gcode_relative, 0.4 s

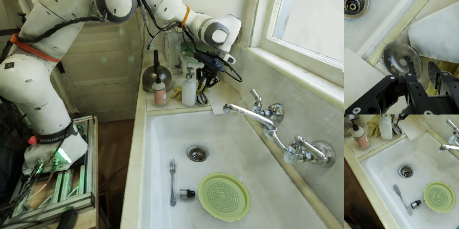R 650 122 80, -32 11 -94, -43 87 25, 26. Camera 245 -604 509, 25 77 -58, 94 -34 -5

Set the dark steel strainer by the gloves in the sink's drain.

G91 G1 X-3.3 Y1.5 Z-8.3 A0.1 B0.0 C0.1 S25.7
